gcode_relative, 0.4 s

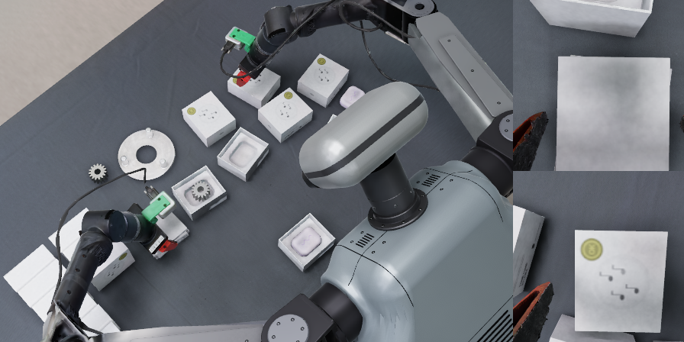R 593 -182 91, 32 9 -94, 25 -97 0, 91. L 431 236 43, 1 -43 -90, -100 -4 1, 91. Camera -81 399 1390, 32 -28 -90, -66 -75 0

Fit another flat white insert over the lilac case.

T1 G91 G1 X0.0 Y0.0 Z0.0 A0.0 B0.0 C0.0 S91.2
T2 G91 G1 X0.5 Y-0.3 Z0.0 A0.0 B0.0 C0.0 S37.3
